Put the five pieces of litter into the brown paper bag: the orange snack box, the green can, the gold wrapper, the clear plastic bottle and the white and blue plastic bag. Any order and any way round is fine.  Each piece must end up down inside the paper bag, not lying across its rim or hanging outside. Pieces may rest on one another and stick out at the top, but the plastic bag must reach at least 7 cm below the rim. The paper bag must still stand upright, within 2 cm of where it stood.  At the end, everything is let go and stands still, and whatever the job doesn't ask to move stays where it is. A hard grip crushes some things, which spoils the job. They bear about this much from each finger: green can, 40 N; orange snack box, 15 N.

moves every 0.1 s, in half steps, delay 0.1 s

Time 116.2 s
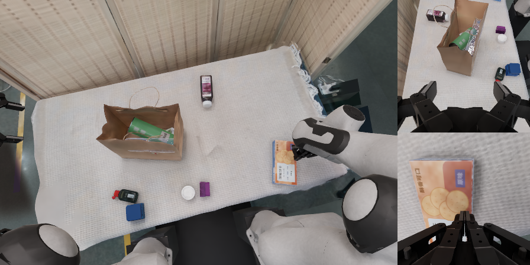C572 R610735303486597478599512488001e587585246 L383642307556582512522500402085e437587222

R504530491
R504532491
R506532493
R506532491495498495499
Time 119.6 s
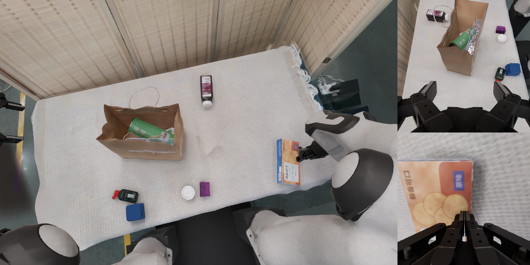C572 R615739302470594482595529490001e586588256 L383642307556582512522500402085e437587222

R553542487494498507499
R549544486494498509499
R550538484490498506499
R548526483490498506499
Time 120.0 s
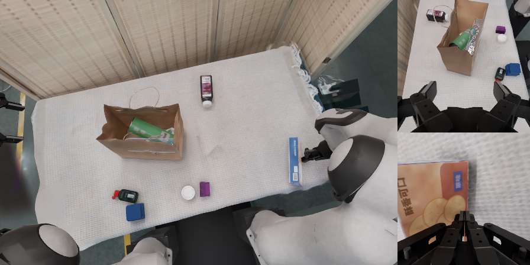C572 R621742301466593484594532490001e586590262 L383642307556582512522500402085e437587222

R554490491493498504499
R558456498497500505499
R542412496506504493499
R528380487511504480499
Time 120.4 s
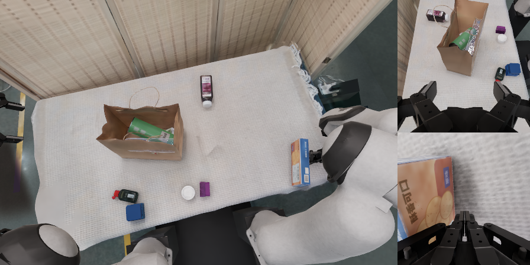C572 R628743300467592480594532490001e587593267 L383642307556582512522500402085e437587222

R480358489519508468499
R425346504530510462499
R407382509533508477540
R402410510533506484540
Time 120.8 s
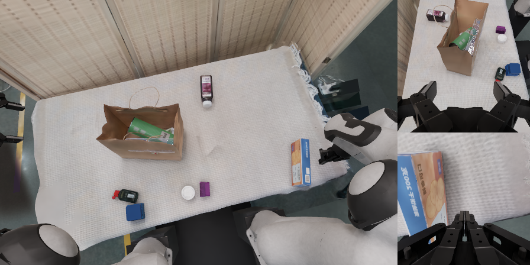C572 R632729299484597480598514490001e589586245 L383642307556582512522500402085e437587222

R430440499526504486540
R459460492517504482540
R473472491511504482538
R482474491509504482526
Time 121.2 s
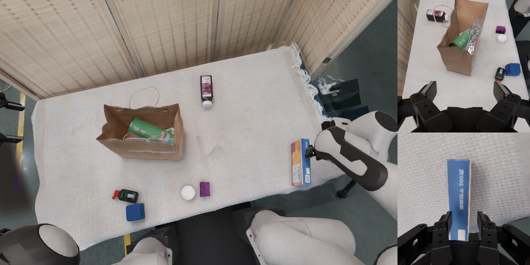C572 R619720301489599491599511491045e590585220 L383642307556582512522500402085e437587222

R487476493508506484514
R492474492508506485500
R492474490508506485500
R494472490510504486500
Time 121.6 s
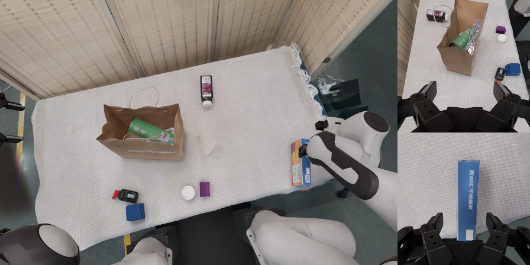C572 R615719301493599492599506491065e588586216 L383642307556582512522500402085e437587222

R494472490510504486500
R501474490509504488500
R505476489507506489500
R509480488506506491500
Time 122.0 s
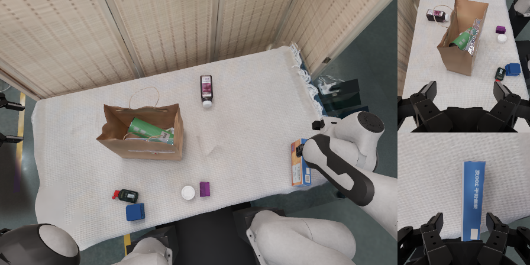C572 R613718302496600494600504491065e587586214 L383642307556582512522500402085e437587222

R513480489506506491500
R513482489506504491500
R513482489506504491500
R511482490506504493500
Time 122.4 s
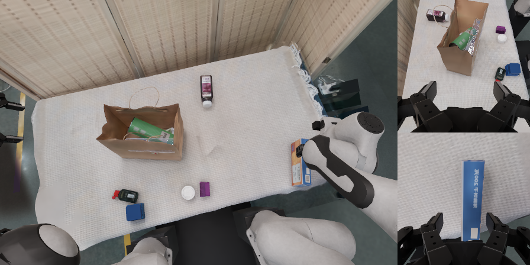C572 R613718301497600494599503490065e587586212 L383642307556582512522500402085e437587222

R505482495505502495500
R502486499
R500490502
R500496500
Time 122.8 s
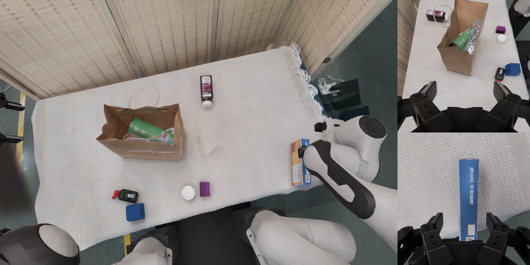C572 R614716300499600497599501489065e586588207 L383642307556582512522500402085e437587222

hold
R502504499
R502504500
R504502501
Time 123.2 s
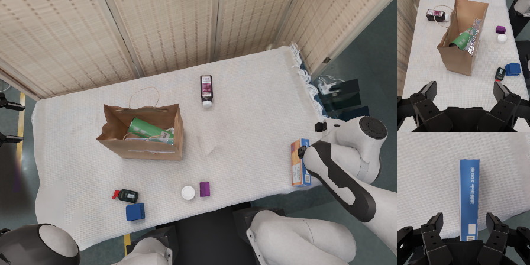C572 R614715300499600498599501489065e586588206 L383642307556582512522500402085e437587222

R503502503
R503502503
R503502503
R503502503
R503502503
R509530496502500499500
R515560489505498497500
R515560489505500497500
R510570486
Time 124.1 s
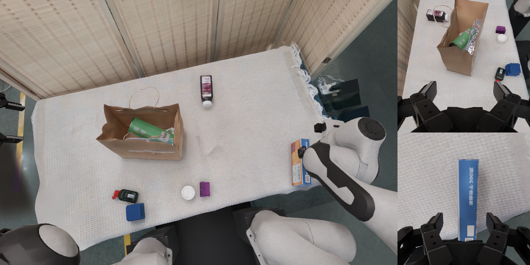C572 R615718300500600499599500490065e586587208 L383642307556582512522500402085e437587222

R507566487
R506566493
R505568495
R505552497
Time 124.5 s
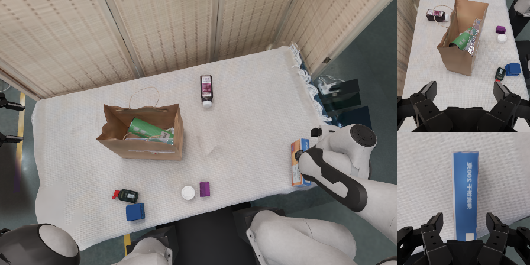C572 R616726298501600499599499488065e587586217 L383642307556582512522500402085e437587222

R502536499
R500520500501496502469
R499508504503496503469
R500502506505498503470
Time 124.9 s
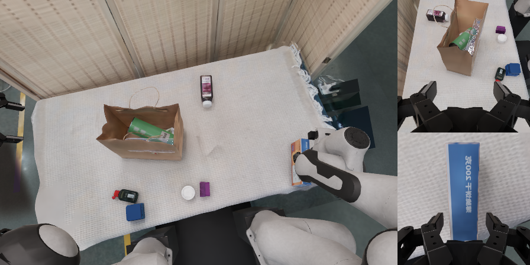C572 R616731297501600497599498488056e588585225 L383642307556582512522500402085e437587222

R501502504505498503485
hold
R498502501
R494502500
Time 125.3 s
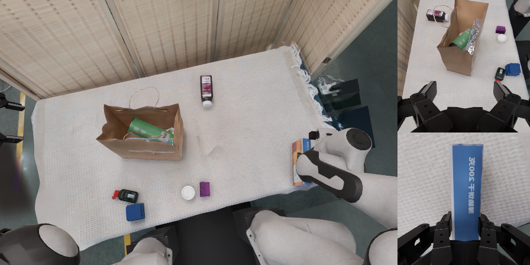C572 R617731298501600500599499490034e589585225 L383642307556582512522500402085e437587222

R492502500
R494504499
R494504499
R497502497
